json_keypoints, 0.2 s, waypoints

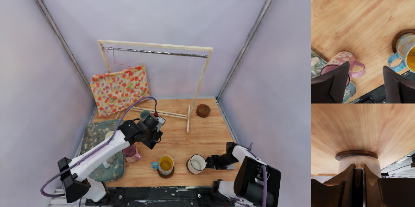R 151 -288 36, 0 41 -91, -100 -1 0, 15. L 240 47 220, 40 -27 -88, -65 -76 -6, 56. Camera -55 1 873, 66 1 -75, -1 -100 -3
{"right": {"points": [151.3, -337.7, 145.7, 168.7, -288.1, 36.4, 133.5, -288.3, 36.4]}, "left": {"points": [192.6, 79.8, 325.4, 215.4, 18.2, 218.0, 264.8, 75.6, 222.4]}}

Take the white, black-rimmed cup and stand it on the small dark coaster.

{"right": {"points": [153.8, -337.0, 141.4, 164.2, -289.0, 31.5, 144.2, -289.1, 31.4]}, "left": {"points": [192.6, 79.7, 325.4, 215.3, 18.1, 218.1, 264.8, 75.6, 222.4]}}
